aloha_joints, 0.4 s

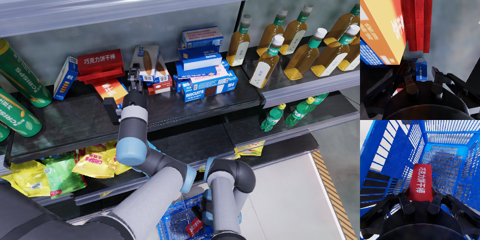R joints -203 34 76 -174 -84 -133, 246 -184 112, -36 27 -89, 90 36 -26, 63. L joints -223 -64 114 -230 -60 -90, 654 -6 1162, 97 -23 0, 0 -1 100, 56. Camera 159 -6 1631, 51 -15 -85, -28 -96 0
[-3.884, -1.112, 1.988, -4.019, -1.054, -1.567, 0.66, -3.546, 0.593, 1.326, -3.030, -1.469, -2.329, 0.74]

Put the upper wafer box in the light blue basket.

[-3.877, -1.106, 1.975, -4.007, -1.062, -1.573, 0.30, -3.553, 0.654, 1.227, -2.991, -1.472, -2.335, 1.00]
